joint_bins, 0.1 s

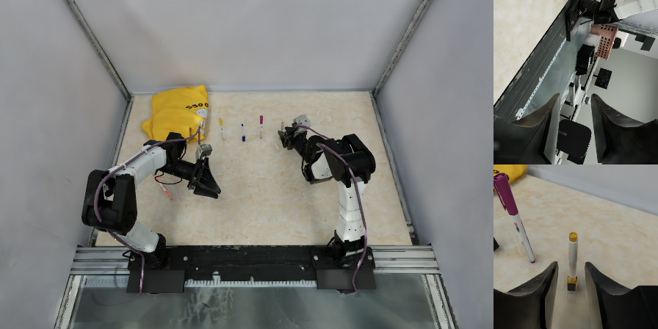R joints 14 123 43 80 -17 -1, 478 -139 77, 86 51 -1, 51 -86 1, 30. L joints -12 91 55 -56 69 -3, 182 104 164, -21 -91 -36, 3 -37 93, 32. Camera -164 -20 961, 48 3 -87, 0 -100 -3

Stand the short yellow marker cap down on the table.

127 116 121 122 127 128 87 128 128 128 128 128 128 92
